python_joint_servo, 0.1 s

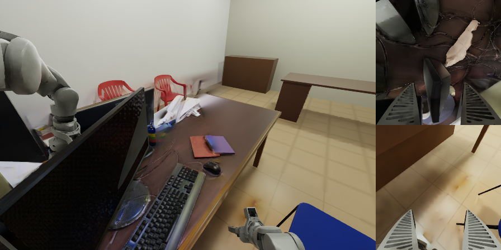R joints -67 -1 0 -102 0 -54 -1, 448 -245 -174, 52 -3 -85, -1 -100 3, 119. L joints -66 16 -153 -52 -52 -49 -43, 524 546 175, -8 26 -96, -83 51 21, 108. Base. Camera 46 27 670, 86 0 -50, 0 -100 0
right.servo_j([-1.167, -0.017, 0.003, -1.777, 0.000, -0.935, -0.013])
right.gripper.move(0.119)
left.servo_j([-1.144, 0.286, -2.677, -0.912, -0.916, -0.853, -0.743])
left.gripper.move(0.108)
base.move(0.000, 0.000, 0.000)

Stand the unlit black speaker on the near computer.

left.servo_j([-1.126, 0.290, -2.677, -0.899, -0.912, -0.853, -0.732])
